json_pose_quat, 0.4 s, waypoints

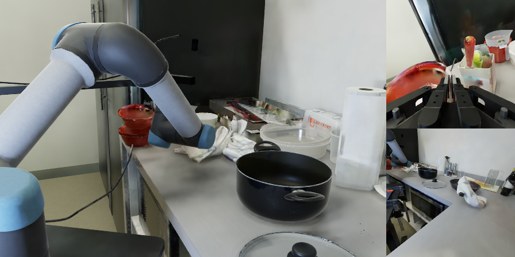R 856 236 143, 71 63 -33, 54 -78 -31, 4. Camera -318 -477 455, 87 41 -27, 43 -90 0
{"arm": {"position": [0.856, 0.236, 0.143], "rotation": [0.292, -0.800, -0.158, -0.499], "gripper": 0.004}}

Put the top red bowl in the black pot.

{"arm": {"position": [0.850, 0.091, 0.160], "rotation": [0.255, -0.829, -0.090, -0.489], "gripper": 0.000}}
